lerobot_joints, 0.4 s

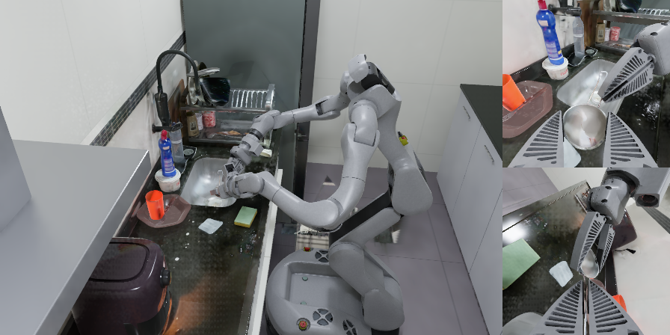R joints -42 -44 -25 -99 -22 26 38, 525 1 167, 39 81 -45, 57 17 80, 7. L joints 38 53 25 -118 -37 43 -28, 532 65 158, 44 -66 -62, -83 -56 0, 77. Camera 173 1565 1327, 13 -82 -56, -99 -15 0
{"right_j1.pos": -41.8, "right_j2.pos": -44.2, "right_j3.pos": -24.6, "right_j4.pos": -99.0, "right_j5.pos": -22.1, "right_j6.pos": 25.8, "right_j7.pos": 37.9, "right_grip.pos": 6, "left_j1.pos": 38.4, "left_j2.pos": 53.2, "left_j3.pos": 24.6, "left_j4.pos": -117.6, "left_j5.pos": -36.6, "left_j6.pos": 43.3, "left_j7.pos": -27.8, "left_grip.pos": 64}

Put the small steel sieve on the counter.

{"right_j1.pos": -41.7, "right_j2.pos": -44.1, "right_j3.pos": -24.7, "right_j4.pos": -98.7, "right_j5.pos": -22.2, "right_j6.pos": 25.9, "right_j7.pos": 37.9, "right_grip.pos": 25, "left_j1.pos": 38.2, "left_j2.pos": 53.1, "left_j3.pos": 24.7, "left_j4.pos": -117.8, "left_j5.pos": -36.7, "left_j6.pos": 43.5, "left_j7.pos": -27.6, "left_grip.pos": 50}
